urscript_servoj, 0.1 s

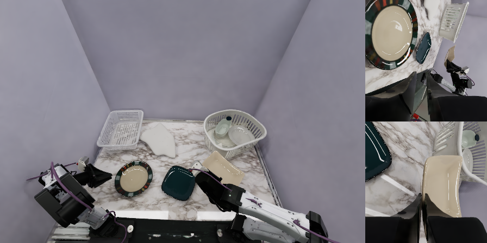R joints 59 54 39 -29 44 -13, 218 -167 180, 85 9 -52, 46 -63 63, 5. L joints 55 84 52 -76 62 22, 198 349 167, 63 -62 -46, 33 -32 89, 19. Camera -127 -23 902, 71 1 -71, 3 -100 2
servoj([1.0379, 0.9469, 0.6819, -0.5136, 0.7722, -0.2354]) # right
rq_move(239) # right
servoj([0.9608, 1.4726, 0.9044, -1.3337, 1.0829, 0.3770]) # left
rq_move(201) # left

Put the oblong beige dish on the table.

servoj([1.0857, 1.0400, 0.5909, -0.4794, 0.9735, -0.1204]) # right
rq_move(255) # right
rq_move(204) # left
